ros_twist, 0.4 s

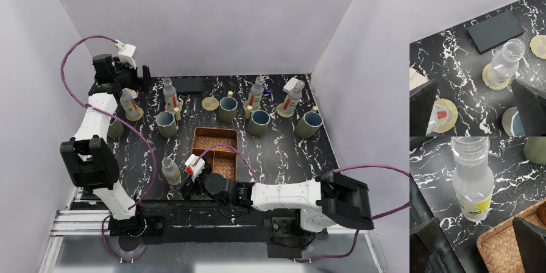R 152 122 141, 53 80 -28, 83 -55 0, 90. L 529 307 249, 86 -36 -37, -38 -93 1, 90. Camera -98 44 853, 50 1 -86, 1 -100 -1

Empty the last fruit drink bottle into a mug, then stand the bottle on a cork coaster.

right_twist: {linear: {x: 0.036, y: 0.053, z: -0.020}, angular: {x: 0.00, y: 0.00, z: 0.01}}
right_gripper: {position: 0.091}
left_twist: {linear: {x: 0.000, y: 0.000, z: 0.000}, angular: {x: 0.00, y: 0.00, z: 0.00}}
left_gripper: {position: 0.090}
